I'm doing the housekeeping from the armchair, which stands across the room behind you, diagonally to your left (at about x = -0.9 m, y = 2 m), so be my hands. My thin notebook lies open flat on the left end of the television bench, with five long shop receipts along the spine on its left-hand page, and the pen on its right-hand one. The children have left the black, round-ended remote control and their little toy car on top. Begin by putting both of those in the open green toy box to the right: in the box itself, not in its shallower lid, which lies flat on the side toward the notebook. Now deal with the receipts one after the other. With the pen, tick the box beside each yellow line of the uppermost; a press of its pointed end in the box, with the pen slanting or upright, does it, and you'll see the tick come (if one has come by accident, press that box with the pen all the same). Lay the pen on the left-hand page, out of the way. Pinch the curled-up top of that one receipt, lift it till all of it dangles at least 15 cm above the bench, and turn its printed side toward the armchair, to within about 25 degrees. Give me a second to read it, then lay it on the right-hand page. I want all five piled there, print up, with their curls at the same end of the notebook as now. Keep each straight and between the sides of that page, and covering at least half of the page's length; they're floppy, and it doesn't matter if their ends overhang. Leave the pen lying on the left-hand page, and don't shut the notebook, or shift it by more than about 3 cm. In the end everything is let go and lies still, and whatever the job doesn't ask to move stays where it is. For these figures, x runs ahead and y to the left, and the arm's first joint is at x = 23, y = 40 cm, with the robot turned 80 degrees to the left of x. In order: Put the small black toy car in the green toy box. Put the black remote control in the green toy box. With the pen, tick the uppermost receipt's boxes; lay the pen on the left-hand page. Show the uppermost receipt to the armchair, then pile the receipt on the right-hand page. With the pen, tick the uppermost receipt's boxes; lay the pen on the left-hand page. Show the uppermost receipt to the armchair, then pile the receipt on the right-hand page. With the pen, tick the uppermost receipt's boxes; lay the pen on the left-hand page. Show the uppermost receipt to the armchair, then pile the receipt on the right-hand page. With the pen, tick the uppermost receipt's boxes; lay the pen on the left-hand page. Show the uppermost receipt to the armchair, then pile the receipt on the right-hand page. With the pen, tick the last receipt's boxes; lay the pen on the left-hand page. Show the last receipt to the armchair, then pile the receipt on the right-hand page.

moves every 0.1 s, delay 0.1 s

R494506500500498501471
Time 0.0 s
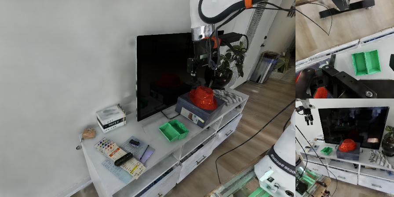C532 R566563403524596486407519469087e633475330

R487512501500497501471
R477522502500494503474
R469530502500492504484
R468532502499492504494
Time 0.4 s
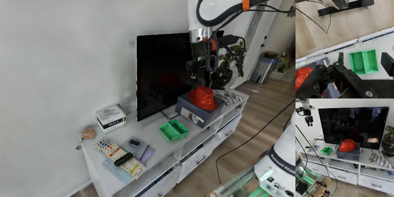C532 R562567403523597488408517466057e631475332

R466534502499491504500
R464534503499491504500
R462534503499490505500
R471525503499492504500
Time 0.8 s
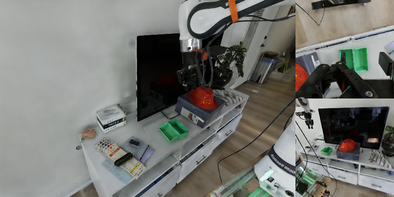C532 R554576403521597489410514459058e628475337

R471525504499492504500
R469526505500491504500
R464529506500490504500
R470523505500492503500
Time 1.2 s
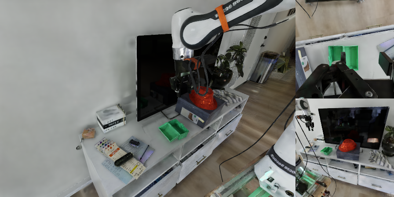C532 R544586403517598489413510451058e623475344

R469524507501492502500
R467526508501491503500
R462529509501489503500
R470523507501491503500
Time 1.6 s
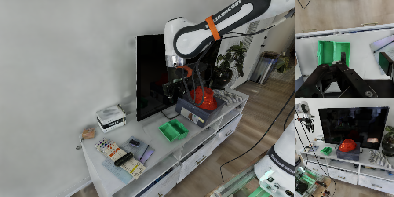C532 R537593403515598490416508446058e618477350

R468525508501491503500
R466526508501491503500
R462530508501490503500
R469523507501492503500
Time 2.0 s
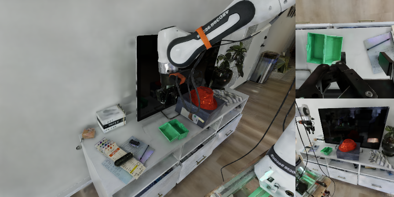C532 R529601403513599492420505440058e613479356

R467526507501491503500
R465527508501491503500
R461530508501490504500
R467524507501492503500
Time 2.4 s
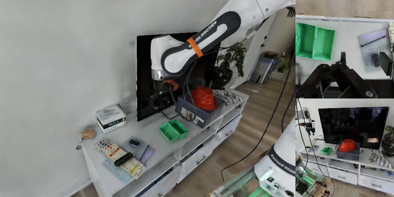C532 R520610404511599493426503433058e606484364

R466526507501491503500
R464527508502491503500
R460530508502490504500
R467524507501492503500
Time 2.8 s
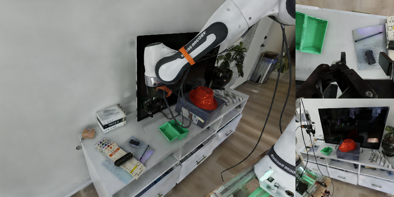C532 R513617404509599494431502428058e601488369

R466527508501492503500
R464528510502491503500
R460531510502490504500
R468525509502492503500
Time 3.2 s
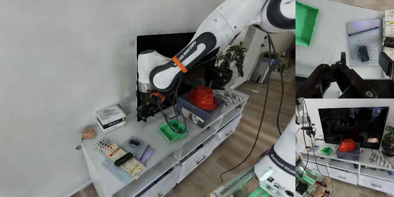C532 R505624404507600495436501423058e595494375

R467528510502491503500
R465529511503491503500
R461532511503490504500
R467526510502492503500
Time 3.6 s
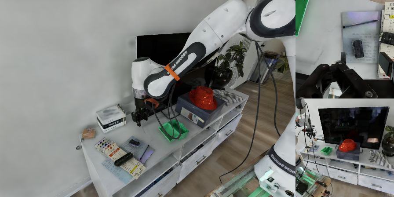C532 R496633404505600496442500418058e589501379

R468530510502492503500
R468533511503492503500
R467535512503492503500
R472537510503493503500
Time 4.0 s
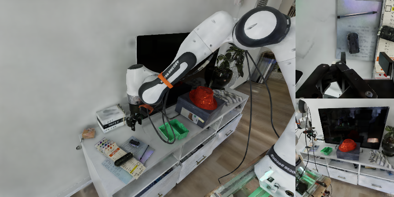C532 R488642404502600497449499414058e582510382

R477535510503494502500
R482531510503495502500
R485524510503496502500
R487519510503497502500
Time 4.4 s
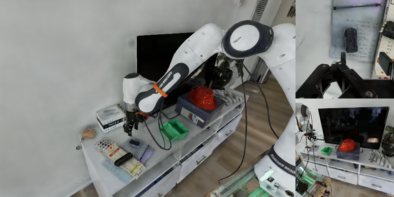C532 R484652404502600497452498412058e578518383

R490514510503498501500
R491511509503498501500
R492510509503498501500
R493510509503498501500
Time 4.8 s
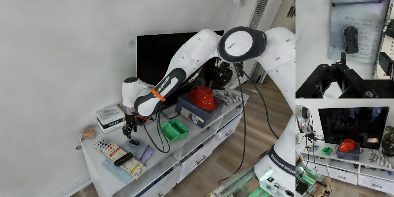C532 R483656405501600497452498412058e576521384

R493510508503498501500
R493510508503498501500
R493507508503498501500
R493504508502498502500
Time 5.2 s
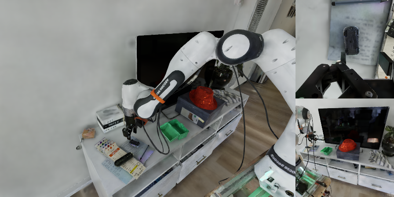C532 R483659405502600498453499412058e575523384

R494502508502498502500
R494500508503498501500
R495500508503499501500
R495500508503499501500
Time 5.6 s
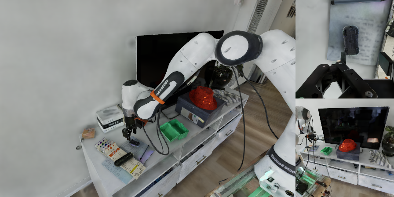C532 R483660405501600498453499412058e574524384

R496500507
R497501504
R498501502
hold
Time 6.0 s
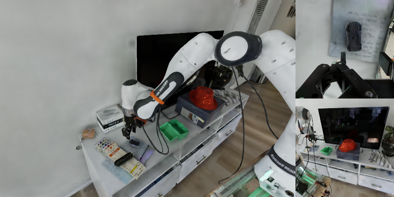C532 R481660407500600500454500411058e574524384

hold
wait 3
R503502500499499500500
R505504499
R506506499499497500500
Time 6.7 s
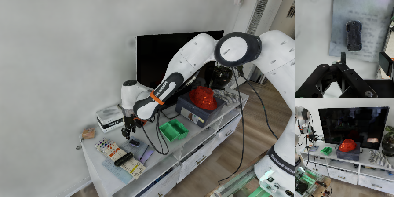C532 R481660407500600500454500411058e574525384

R508508499500496500500
R508507499499496500500
R509507498499496500500
R510506498499496500500
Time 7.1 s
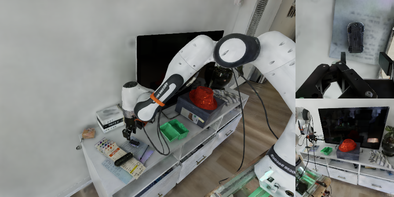C532 R482662407501600500456501410058e573526384

R511506498499496500500
R512506498499496500500
R512507498499496501500
R511505498499497501500
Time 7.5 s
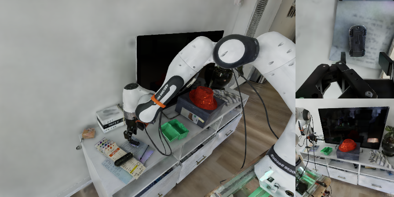C532 R484664407501600501459501409058e573526385

R510505498
R509506497
R509507497499497500500
R508505497
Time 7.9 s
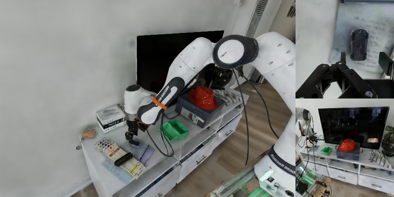C532 R485667407500600501460501408058e573527385

R507506498
R505506498
R505506499
R504508499
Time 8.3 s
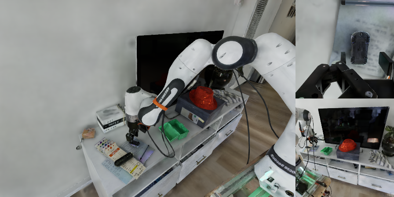C532 R486668407500600501461501408058e573528385

R503509499
R502508499
R502509499
R501509500
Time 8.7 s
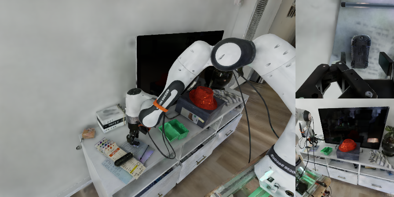C532 R487671406500600500461501408058e573529386

R500508501
R499508501
R499509501
R499508500
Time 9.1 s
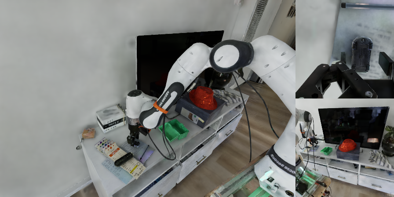C532 R487674406500600500461500408058e572531386

R499509500
R499510500
R499509500
R498509500
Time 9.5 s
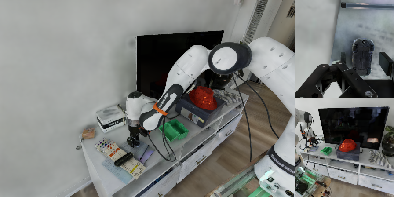C532 R487676406500600500462500408058e572533386

R498509501
R498508501
R499509501
R499510501
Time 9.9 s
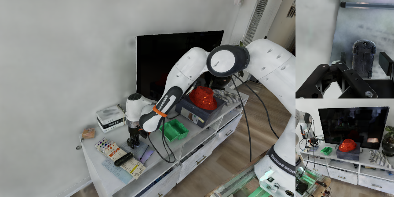C532 R487679406500600500462500408058e571535386

R499509500
R499509500
R499511500
R499513500
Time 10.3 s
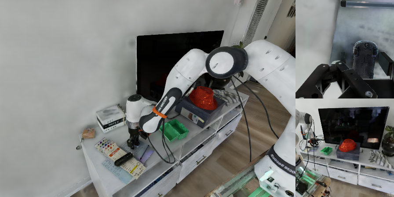C532 R487680406500600500462500408058e571536386

R500515500
R500518500
R500500500
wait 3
R501497500
R501494500
R501494500500500500460
R501494500500500500460
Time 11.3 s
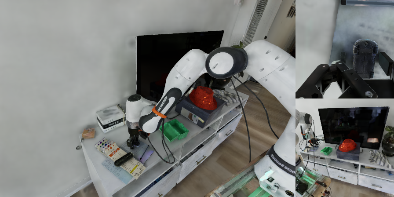C532 R486680406500600501462500408055e571536386

R501495499500500500460
R503495499500500499460
R505496499500500499464
R505497500500500499468
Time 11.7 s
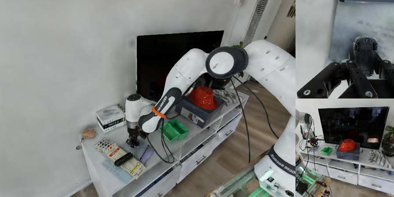C532 R485679406499600501462500407032e571536386

R505497500500500499468
R505497500500500499468
R505497500
R505497500
R505497500
R505497500
R505481499
R504466499
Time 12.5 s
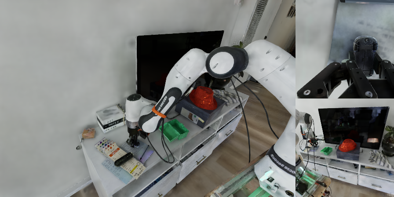C532 R486678407500600501462501407032e571534386

R511446502499505499490
R519430505499510499490
R535427507498516499490
R547429508497518499490
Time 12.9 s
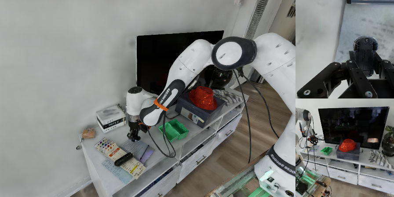C532 R487666410499600503459502409032e575526385

R554450507497517499490
R556469506497516499490
R553485504496514500490
R536493499497511501490
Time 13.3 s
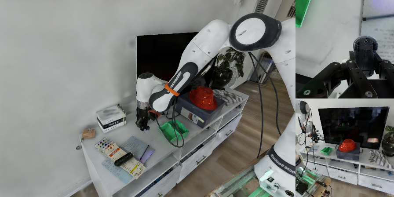C532 R502652416502600503446503416032e584511385

R532496502497510502490
R531497505498511503490
R534497509498512503490
R527496508499510503490
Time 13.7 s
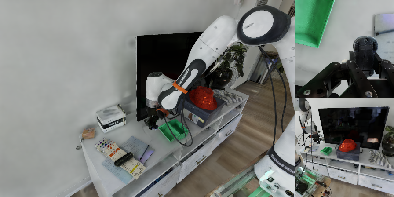C532 R515652419503600501438502421032e590506386

R528496509499510503490
R529496510499511503490
R534496512499512503490
R525496509500510503490
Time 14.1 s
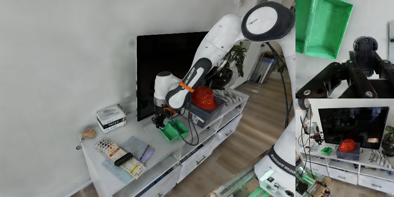C532 R526653423503600500432502427032e594503387

R527496510500510503490
R528496511500510503490
R533496513500511503490
R525496511500509503490
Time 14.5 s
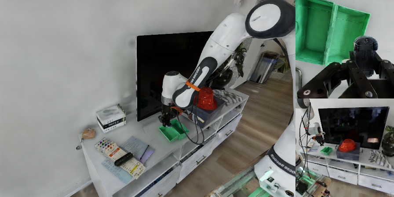C532 R538654428503600500425502434032e599500388

R526496512500510503490
R527496512500510503490
R529497513500510503490
R524497512500509503490
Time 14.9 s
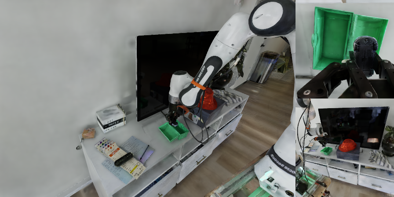C532 R548654432503600500421502439032e602499388

R520496511500508503490
R515496510500506503490
R512496508500505503490
R509496508500504503490
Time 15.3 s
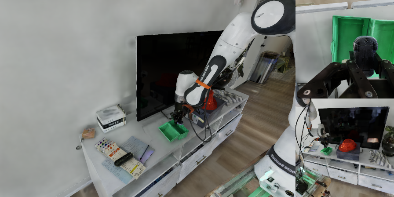C532 R557654435503600500416502446032e606498389

R506496507500504503490
R504497507500503503490
R500497505500502503490
R500497505500502503490
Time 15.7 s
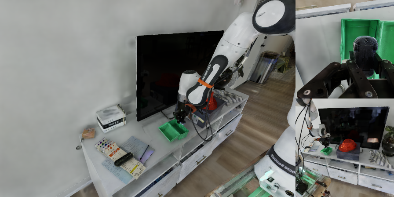C532 R561654437503600499414502449032e608497390

R500497505500502503490
R501496506501502503490
R500496506501502503490
R498496505501501503490
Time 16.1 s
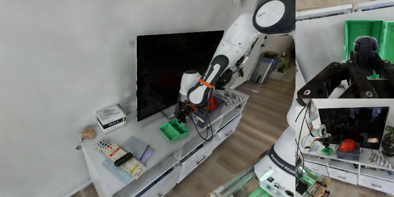C532 R563654437503600499413502450032e608497390

R496496504
R494496504
R494496504
R494496504
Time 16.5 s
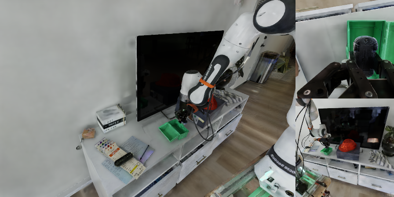C532 R563654438502600500413502451032e609497390

R495497503
R496498501
R497499500
R497500499
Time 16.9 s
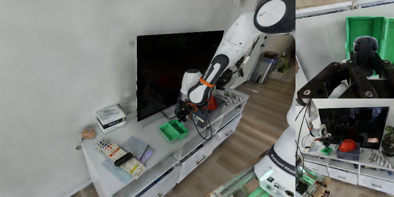C532 R563653439500600500413501451032e609497390

R498500499
R498500499
hold
hold
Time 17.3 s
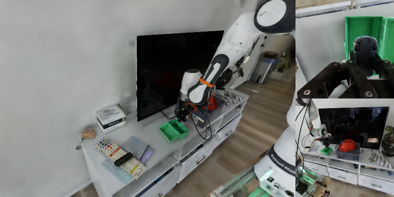C532 R562653439500600500413500451032e609497390

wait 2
R496510500499501500490
R491519499499502500490
R490528499
R490536501
R491539503
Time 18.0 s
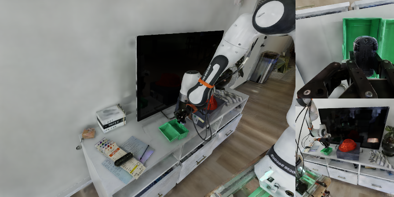C532 R561656437499600499413499451032e608498391

R494540506
R496539507
R496537508
R497535508
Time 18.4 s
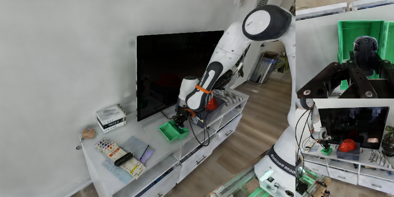C532 R560665436499600498412498452032e604505396

R497533508
R497526507
R498519507502501498490
R498514507502500498490
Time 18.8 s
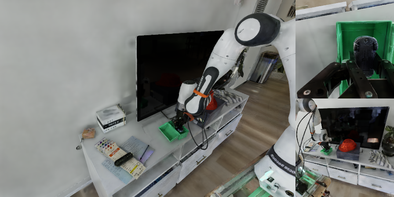C532 R560671437498600497412497452032e602509398

R498510507502500498490
R499509507502500498514
R500509506502500498505
R500509505502500498505
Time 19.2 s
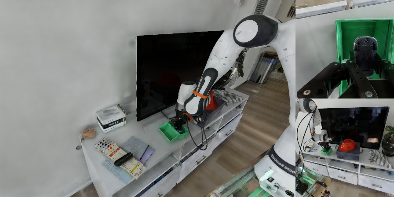C532 R560672438499600498412498452039e601510399

R499507503
R499504501
hold
hold
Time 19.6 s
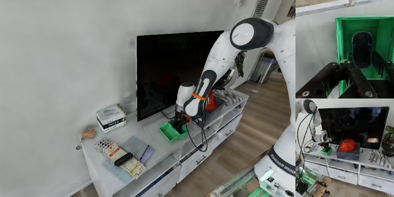C532 R559674438500600499412500452037e599512399

R501498501
R501498500
hold
R501498499
R501485499
R501473499
R501458499
R503448496
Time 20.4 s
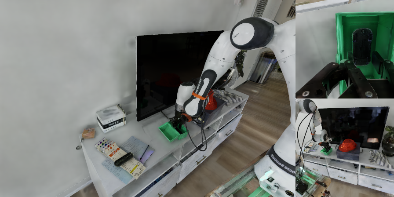C532 R558671440499600501412500452037e601509397

R500439488498503499525
R496435481497505498525
R485451471497511498522
R476468463497515499513
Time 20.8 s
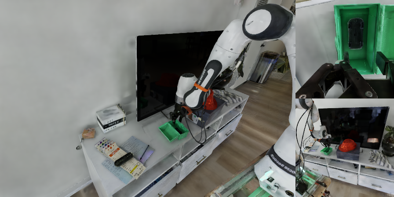C532 R555656440499600502410500456058e603501392

R472484459496517499500
R469495457496518499500
R468498459496519498500
R469498464497519498500
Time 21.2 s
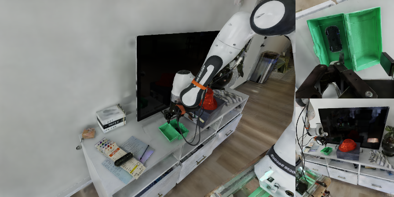C532 R544653430498600502404499471063e600498385

R469499467497520498500
R468499469497520498500
R468500471497520497500
R466501472497520497500
